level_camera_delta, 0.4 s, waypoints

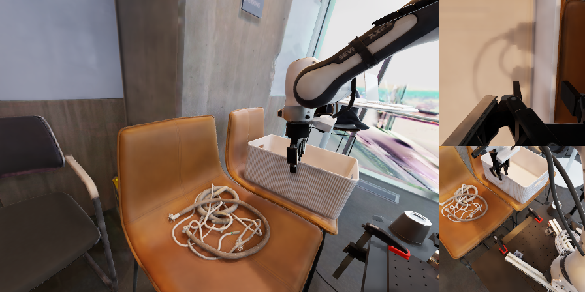R 305 294 536, 19 97 -13, -59 1 -81, 50. Camera 407, 5 41 91, 99 -12 0

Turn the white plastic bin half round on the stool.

R490505502501504504499
